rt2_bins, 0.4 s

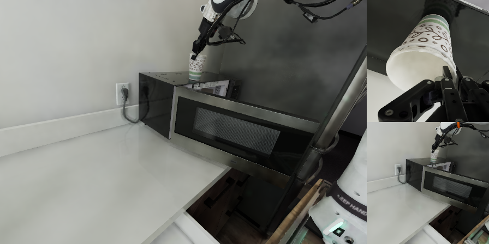R 707 56 415, 44 2 -90, -45 87 -20, 9. Camera 61 602 449, 70 -58 -42, -59 -80 12

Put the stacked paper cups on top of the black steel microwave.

0 128 127 128 128 129 128 168
